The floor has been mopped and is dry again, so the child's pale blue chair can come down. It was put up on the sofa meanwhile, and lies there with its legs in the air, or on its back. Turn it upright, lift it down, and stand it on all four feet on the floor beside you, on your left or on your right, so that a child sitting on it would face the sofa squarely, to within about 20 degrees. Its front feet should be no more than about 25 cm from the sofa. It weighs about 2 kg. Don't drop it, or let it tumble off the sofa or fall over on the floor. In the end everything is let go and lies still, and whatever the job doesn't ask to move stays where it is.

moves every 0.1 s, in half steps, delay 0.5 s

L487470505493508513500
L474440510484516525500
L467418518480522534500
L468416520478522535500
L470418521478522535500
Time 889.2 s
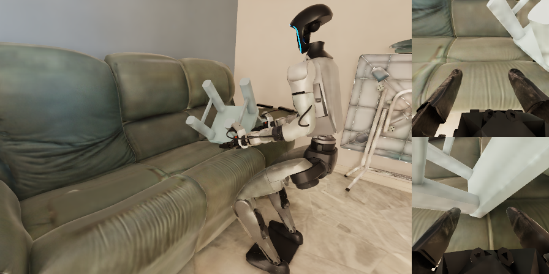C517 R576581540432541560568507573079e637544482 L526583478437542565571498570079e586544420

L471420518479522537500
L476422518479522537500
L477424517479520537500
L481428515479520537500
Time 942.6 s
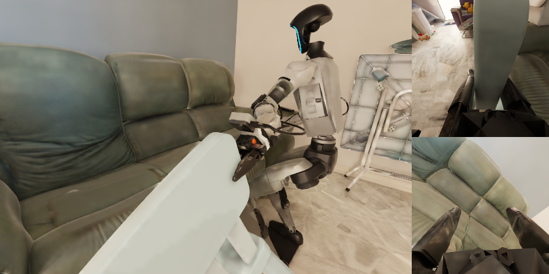C517 R566553523417486554548433557077e645540494 L511549337439542433429509570033e550527411

L501456481488498507490
L504454477484496504490
L504462479486496503490
L503472485489498501490
L501486493
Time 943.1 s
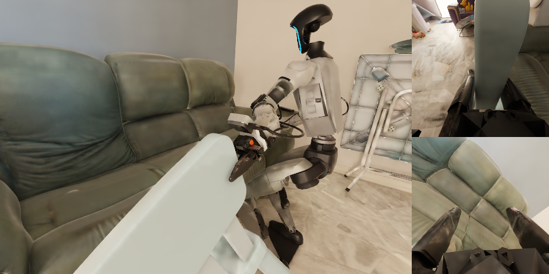C517 R566553523417486554548433557077e645540494 L509550339436544436431504572033e550526411

hold
L499506503
L498510505
L498508505
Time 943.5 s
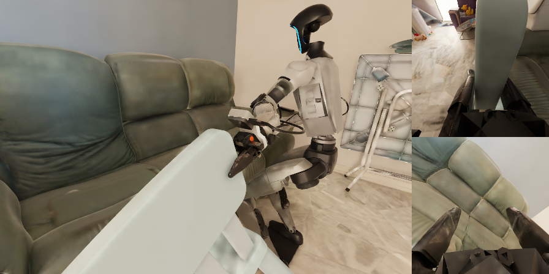C517 R566553523417486554548433557077e645540494 L509547337436540434430506572033e550526411

L499504503
hold
hold
hold
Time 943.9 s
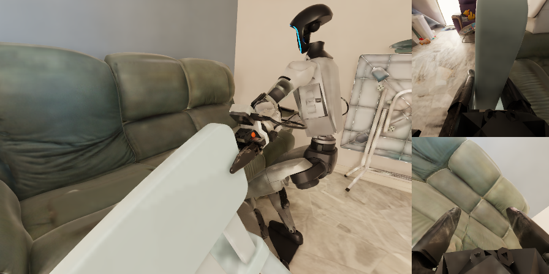C517 R566553523417486554548433557077e645540494 L509544336436538433430507571033e550526411

L504500503497500502490
L506498506496498505490
L510498506495498507490
L512496505495498512490
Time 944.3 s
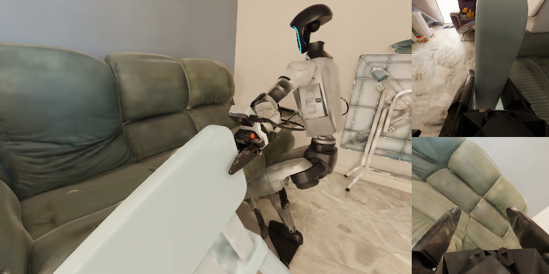C517 R566553523417486554548433557077e645540494 L509545337436539434430506571033e550526411

L507498505496500509490
L504500503497500506490
L502510499
L502520499
L500524500
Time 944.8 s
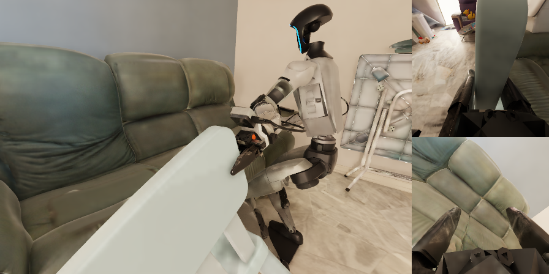C517 R566553523417486554548433557077e645540494 L510546337436537433430507571033e550527412

L500516500e515514498
L499514503e515514498
L498518505
L500524504
